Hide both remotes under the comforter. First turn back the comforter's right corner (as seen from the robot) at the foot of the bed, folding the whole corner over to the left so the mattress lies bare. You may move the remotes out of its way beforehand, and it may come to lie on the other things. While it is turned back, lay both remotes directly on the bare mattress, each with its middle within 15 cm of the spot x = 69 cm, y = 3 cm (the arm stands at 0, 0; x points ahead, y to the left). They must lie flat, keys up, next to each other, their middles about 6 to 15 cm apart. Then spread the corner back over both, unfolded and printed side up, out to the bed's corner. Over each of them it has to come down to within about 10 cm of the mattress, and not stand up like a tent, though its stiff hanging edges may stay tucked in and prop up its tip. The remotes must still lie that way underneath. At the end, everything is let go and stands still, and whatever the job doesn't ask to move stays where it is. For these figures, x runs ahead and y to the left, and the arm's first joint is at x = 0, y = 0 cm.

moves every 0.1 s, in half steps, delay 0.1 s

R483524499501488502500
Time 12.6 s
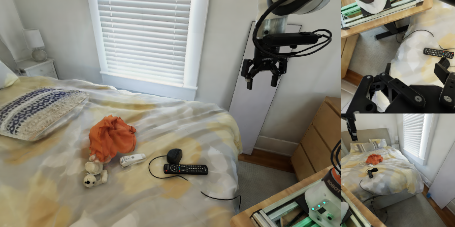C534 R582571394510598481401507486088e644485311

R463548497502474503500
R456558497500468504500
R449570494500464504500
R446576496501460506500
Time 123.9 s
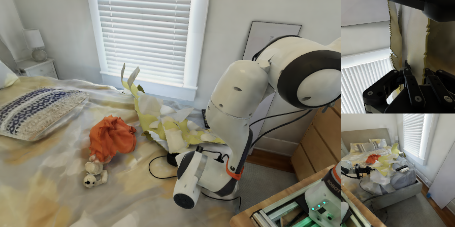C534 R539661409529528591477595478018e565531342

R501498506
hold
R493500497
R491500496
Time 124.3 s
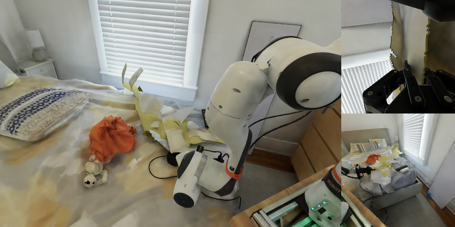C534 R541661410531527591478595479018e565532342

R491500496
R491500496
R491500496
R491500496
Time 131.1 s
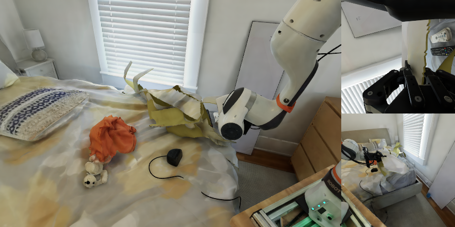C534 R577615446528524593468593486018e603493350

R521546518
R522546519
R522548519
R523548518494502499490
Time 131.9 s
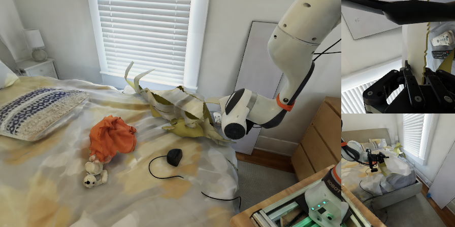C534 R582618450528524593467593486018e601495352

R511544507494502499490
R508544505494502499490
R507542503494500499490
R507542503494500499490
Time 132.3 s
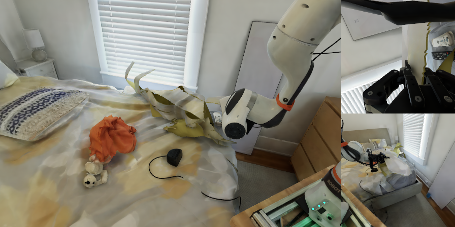C534 R582618451529524593466593486018e601495353

R507540503493500497490
R506538501495502496490
R503532498
R500524496
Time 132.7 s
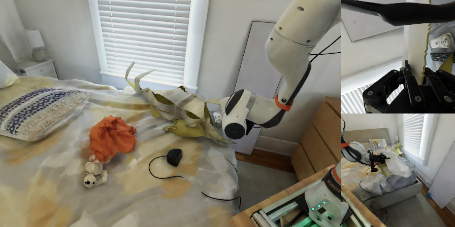C534 R583621452529525592466593485019e600496354

R497514492
R497506492
R500500493
R501496494
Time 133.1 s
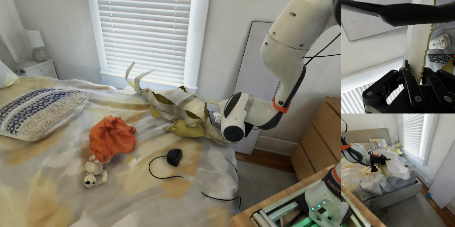C534 R583624452529526592468593484019e597498355

R501494494
R502494496
R504494495
R505494497
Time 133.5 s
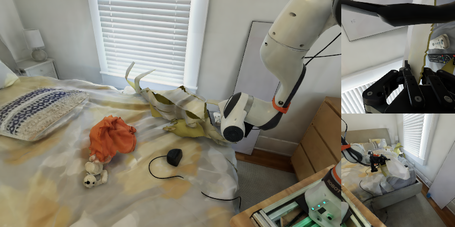C534 R583624452529526592467593484019e597498355

R505494497
R505494497
R505494497
R506494499
R506496499
R506496499
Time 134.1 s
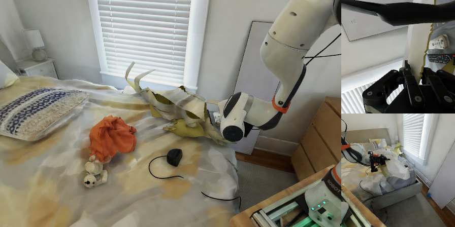C534 R582624452529526592468593484019e597498355

R506496499
R506496499
R522496512498500501490
R539498528
R554498544496500500490
R564498554
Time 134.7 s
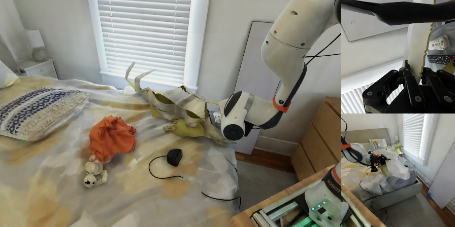C534 R584624453530527592468593483019e598498356

R568498556498500501490
R565498558498500501490
R561504556
R562510558
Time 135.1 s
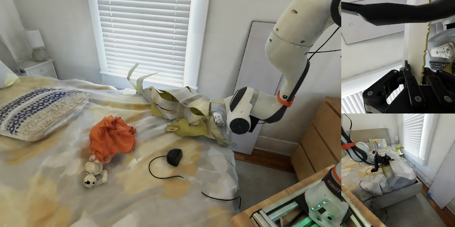C534 R592624460530529591469593481018e601497359

R549512545
R548518543
R545522542
R545526542
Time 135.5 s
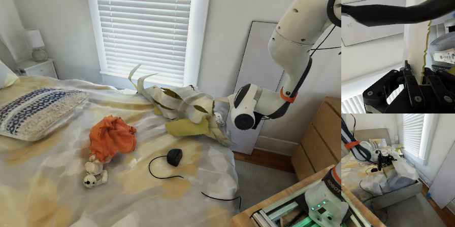C534 R598625465530530591469593480018e602498361

R539524537
R538526535
R537526533
R536526532
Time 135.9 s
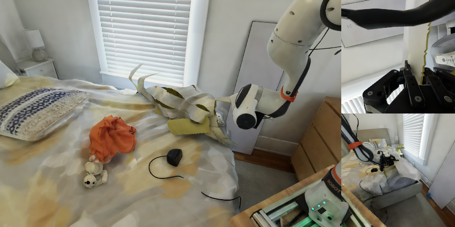C534 R601626468530529591469593480018e602499363

R536524532
R535524530
R534526531
R532524529
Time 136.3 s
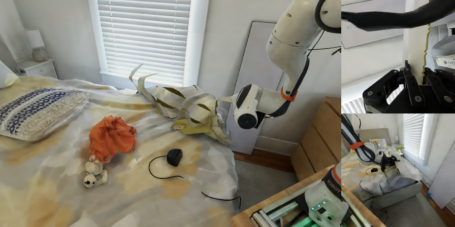C534 R603627470530529591469593480018e601500365

R530522526
R525520522
R522518519
R521518518
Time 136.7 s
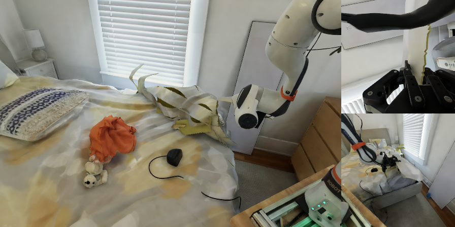C534 R604628471530529591469593481018e601501366

R520518516
R520516516
R520516516
R520516516
R520516516
R520516516
R520516516
R520516516
R518516514
R518516514
R531530528
R544544541
R557556554
R565566558
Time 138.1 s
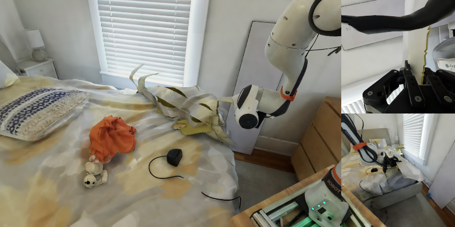C534 R606629473530529591468593481018e600502368

R567568562
R567566562
R568560564
R571552564
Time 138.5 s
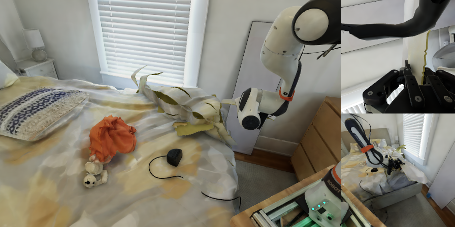C534 R613636479530530591469593480018e598508374

R571540564
R567530562
R561524556500500504490
R546518544
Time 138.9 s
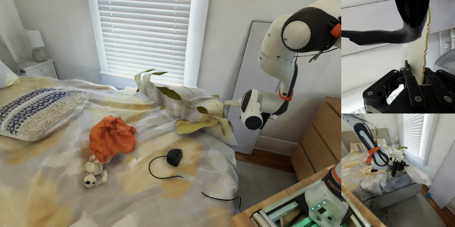C534 R620641486530530590469593480018e598513380

R540514538
R538512535
R538512535
R538512535
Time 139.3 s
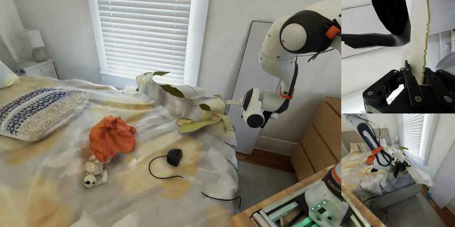C534 R623642489531531590468592479018e599515382

R538512535
R538512535
R538510535
R535510533
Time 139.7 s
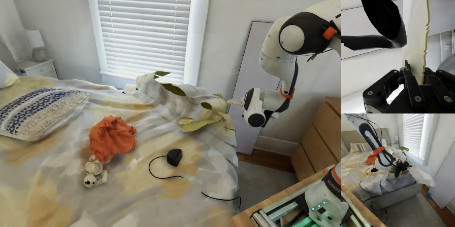C534 R625642491531531590468592479018e600515383

R530510529
R528510525
R527508524
R524508523
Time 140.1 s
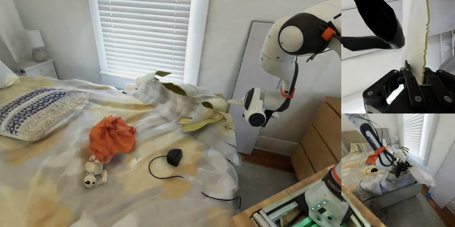C534 R626642492531531590468592479018e600516384

R524508523
R523508521
R520506516
R517504515
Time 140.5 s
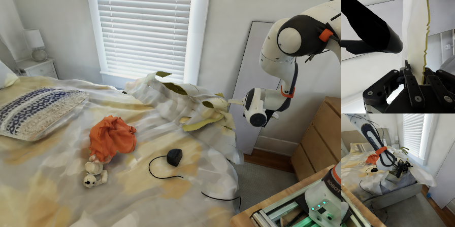C534 R627643493530531590467592480018e600517385

R516502514
R516500514
R516500514
R516500514
R516500514
R516500514
R516500514
R516500514
R516500514
R527508524
R537514533
R545520542
R555524550
